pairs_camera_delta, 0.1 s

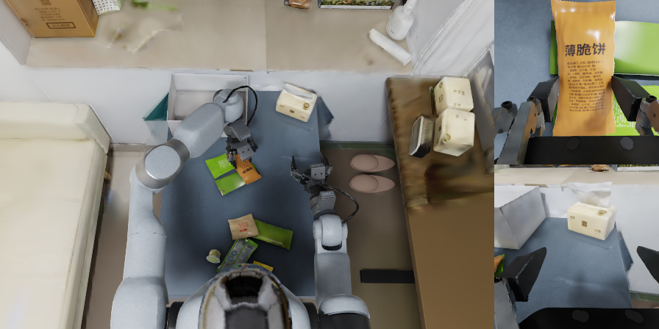R 207 -35 1281, -14 -79 59, 99 -12 7, 98. L -16 -1 1373, 14 64 76, -87 45 -22, 58. Camera 1307, 2 -36 -93

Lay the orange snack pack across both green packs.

L: position x=-1 y=+1 z=+6 rotation rx=+0.0 ry=-0.3 rz=-0.3 grip=+15
